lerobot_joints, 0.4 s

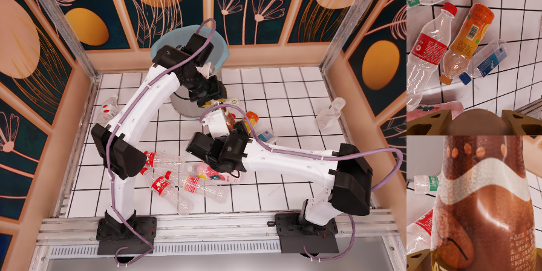R joints 67 95 73 -47 59 32, 278 -51 206, 86 -20 -48, 7 -87 49, 63. L joints -35 118 130 -77 21 -42, 348 -15 264, 12 -51 -85, -1 -86 51, 35. Camera -107 26 855, 49 1 -87, -2 -100 -2
{"right_j1.pos": 66.6, "right_j2.pos": 94.7, "right_j3.pos": 72.6, "right_j4.pos": -46.9, "right_j5.pos": 59.1, "right_j6.pos": 32.5, "right_grip.pos": 65, "left_j1.pos": -35.2, "left_j2.pos": 117.8, "left_j3.pos": 130.2, "left_j4.pos": -76.8, "left_j5.pos": 20.9, "left_j6.pos": -41.7, "left_grip.pos": 36}

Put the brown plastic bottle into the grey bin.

{"right_j1.pos": 67.5, "right_j2.pos": 95.0, "right_j3.pos": 73.7, "right_j4.pos": -50.6, "right_j5.pos": 59.5, "right_j6.pos": 34.8, "right_grip.pos": 84, "left_j1.pos": -35.0, "left_j2.pos": 117.7, "left_j3.pos": 129.7, "left_j4.pos": -76.1, "left_j5.pos": 20.9, "left_j6.pos": -41.8, "left_grip.pos": 28}
